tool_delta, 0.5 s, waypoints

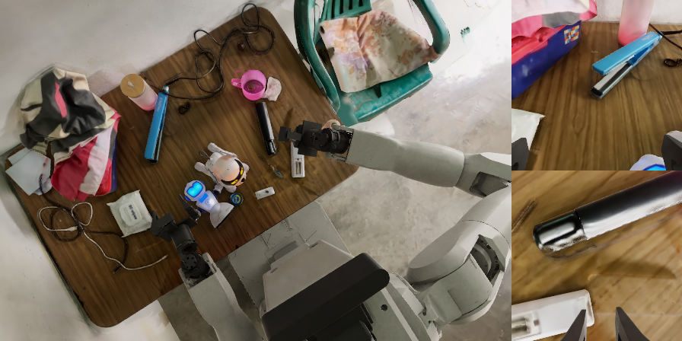R 127 1203 208, -42 89 21, 16 -15 98, 19. L -266 1147 -10, -47 41 78, 85 -3 52, 90. Camera 1314, 0 100 8, 100 0 0

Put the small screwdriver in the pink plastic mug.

R497368526485519553501 L500500500500500500499
